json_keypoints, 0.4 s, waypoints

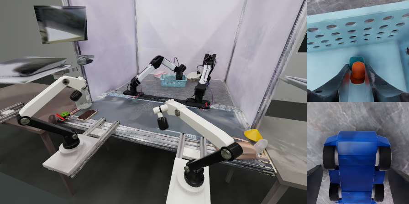R 469 -377 13, 10 32 -94, 94 -33 -1, 83. L 484 -78 20, 84 3 -55, 2 -100 -1, 18. Camera -1119 -234 550, 85 25 -46, 29 -96 0
{"right": {"points": [457.3, -415.8, 125.7, 420.5, -360.2, 13.4, 517.7, -394.5, 11.9]}, "left": {"points": [383.9, -80.8, 85.4, 484.7, -96.4, 19.4, 483.8, -58.8, 19.9]}}

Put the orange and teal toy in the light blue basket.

{"right": {"points": [457.5, -415.8, 126.0, 439.4, -366.8, 13.4, 499.5, -388.0, 12.6]}, "left": {"points": [383.9, -80.8, 85.0, 484.7, -104.9, 18.7, 483.6, -50.8, 19.5]}}
